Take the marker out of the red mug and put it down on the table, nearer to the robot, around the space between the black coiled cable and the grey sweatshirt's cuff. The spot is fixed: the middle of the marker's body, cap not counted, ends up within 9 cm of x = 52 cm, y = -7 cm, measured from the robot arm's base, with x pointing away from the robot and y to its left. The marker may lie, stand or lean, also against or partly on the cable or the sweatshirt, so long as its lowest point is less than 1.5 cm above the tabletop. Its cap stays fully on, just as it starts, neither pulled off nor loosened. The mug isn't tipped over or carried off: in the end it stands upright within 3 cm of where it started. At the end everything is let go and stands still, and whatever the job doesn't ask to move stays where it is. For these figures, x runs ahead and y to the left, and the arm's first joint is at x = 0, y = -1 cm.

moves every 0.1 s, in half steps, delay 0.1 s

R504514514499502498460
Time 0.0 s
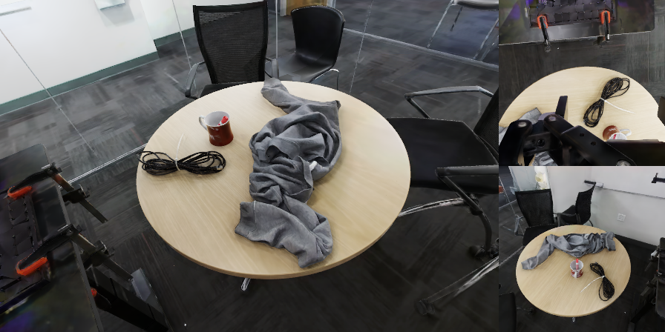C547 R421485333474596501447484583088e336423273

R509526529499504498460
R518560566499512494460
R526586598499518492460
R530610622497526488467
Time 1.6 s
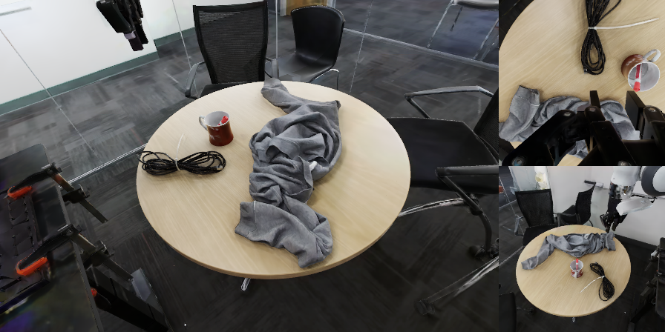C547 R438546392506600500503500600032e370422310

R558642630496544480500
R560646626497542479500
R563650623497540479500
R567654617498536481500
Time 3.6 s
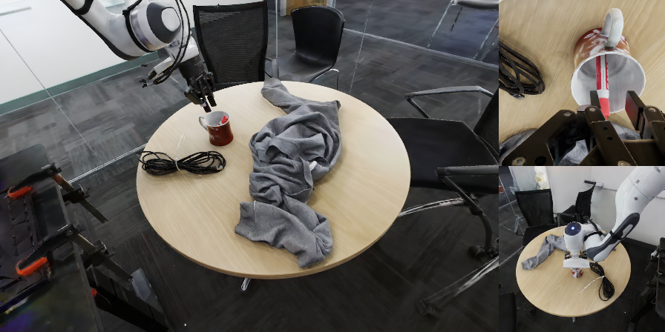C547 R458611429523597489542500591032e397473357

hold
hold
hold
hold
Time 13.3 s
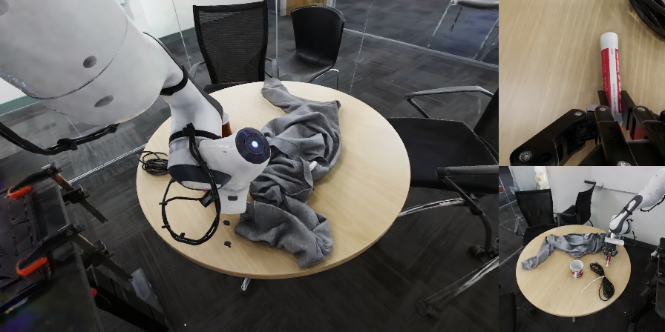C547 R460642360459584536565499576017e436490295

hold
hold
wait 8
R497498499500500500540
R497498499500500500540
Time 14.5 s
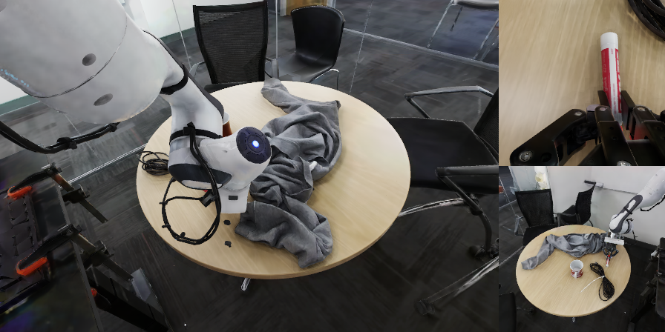C547 R460641360459584536565499576017e436490295

R497498499500500500540
R497496499500500500540
R499486498500500500540
R498476496500500500540
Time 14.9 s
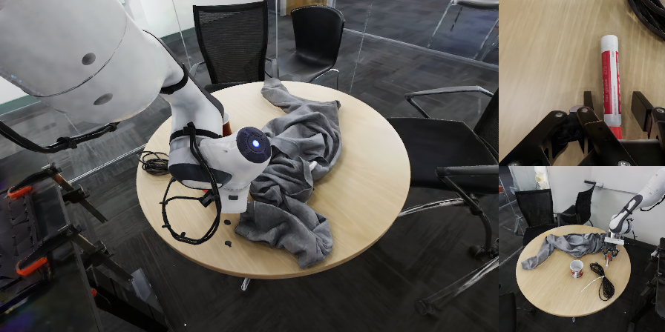C547 R461641360459584536565499576048e436489295

R500450496500500500535
R501428493500500500526
R503402492500500500517
R502384490501500502508
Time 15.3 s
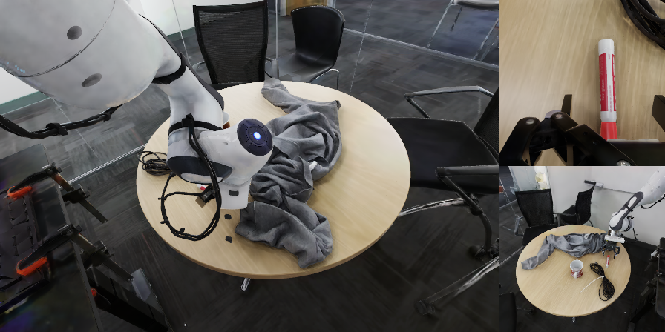C547 R462636360459584535565500576084e435484295

R500384491
R498390490
R494416492
R491438495
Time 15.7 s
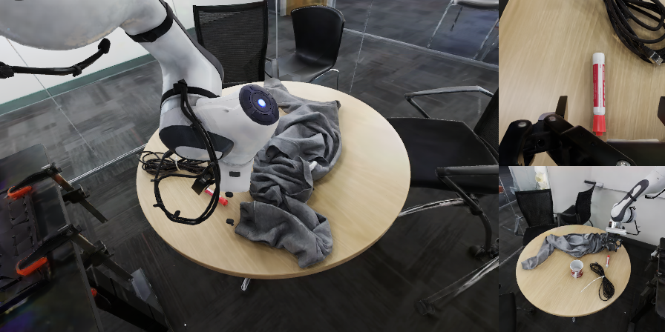C547 R464620359458584535564500577088e432472294

R488466499
R490484502
R493494503
R495496504
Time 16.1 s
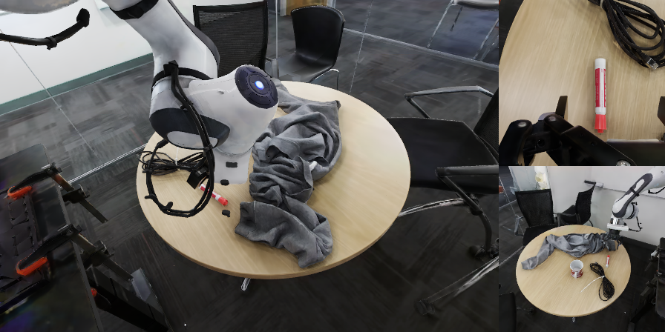C547 R463615358458584534563500577088e429467293

R498496505
R501496506
R501496506
R502498504
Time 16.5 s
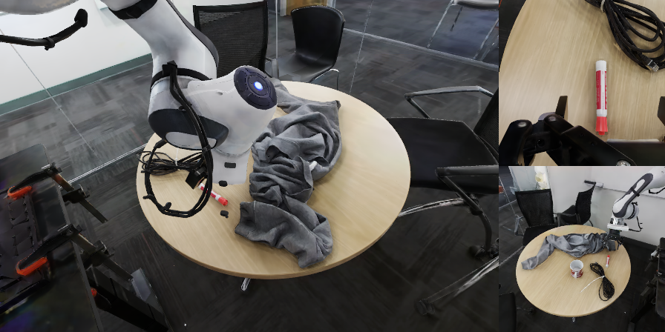C547 R462614358458584535564500577088e429467292

hold
hold
R501504502
R503504501
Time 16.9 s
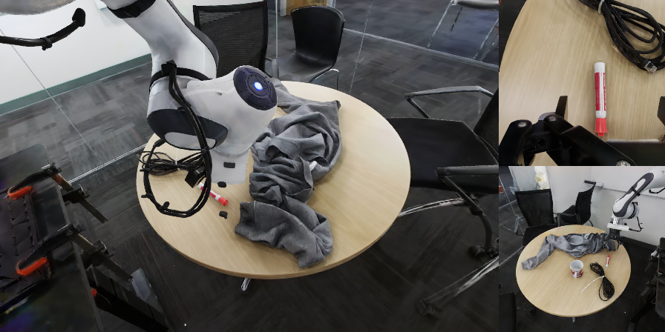C547 R462614358458583536565500576088e429467291

R503504501
R502504499
R502504499
hold
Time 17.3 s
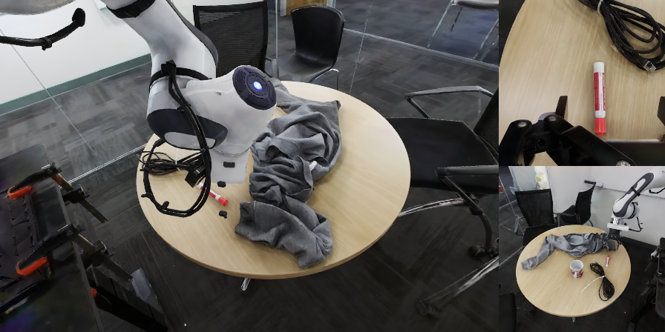C547 R462614358458583536565500576088e429466291

hold
hold
hold
hold
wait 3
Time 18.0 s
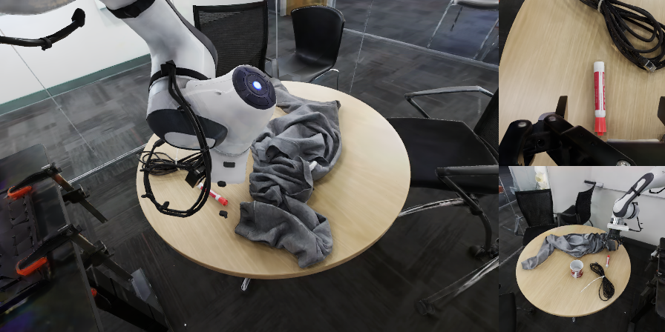C547 R462614358458583536565500576088e429467291

hold
hold
hold
hold
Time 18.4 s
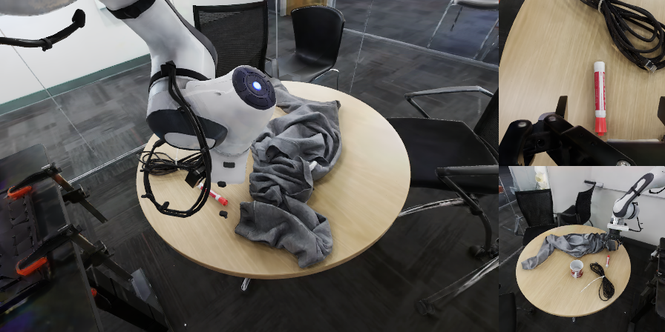C547 R462614358458583536565500576088e429467291

hold
